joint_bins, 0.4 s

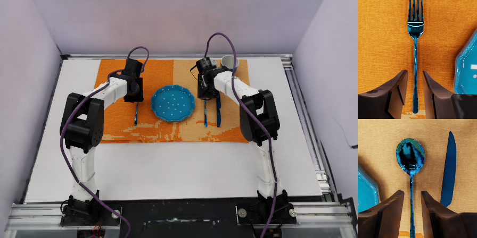R joints 23 133 108 -38 12 22, 495 -124 38, 48 -3 -88, -4 -100 0, 25. L joints -17 122 89 -27 -9 -14, 476 182 45, 52 1 -86, 1 -100 -1, 21. Camera -168 11 964, 51 -1 -86, -1 -100 1

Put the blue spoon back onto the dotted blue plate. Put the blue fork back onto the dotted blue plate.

128 129 125 132 128 128 74 128 134 131 127 129 128 64
